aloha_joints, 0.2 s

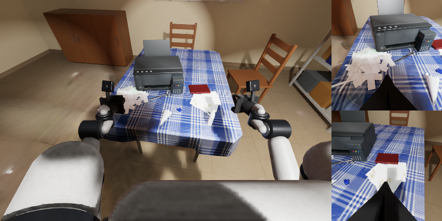R joints 20 22 18 -136 18 36 -16, 565 -270 224, 95 17 -25, 18 -98 1, 0. L joints 21 22 17 -136 19 37 -15, 563 266 221, 95 -17 -25, -17 -98 0, 0. Torso joints 640. Base. Camera 65 58 633, 70 0 -71, 0 -100 0
[0.362, 0.378, 0.298, -2.372, 0.324, 0.639, -0.263, 0.00, 0.354, 0.382, 0.306, -2.367, 0.321, 0.637, -0.273, 0.00, 0.640, 0.000, 0.000, 0.000]

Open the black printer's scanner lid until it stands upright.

[0.362, 0.378, 0.298, -2.372, 0.323, 0.639, -0.263, 0.00, 0.354, 0.382, 0.306, -2.368, 0.320, 0.637, -0.273, 0.00, 0.640, 0.009, -0.005, 0.005]
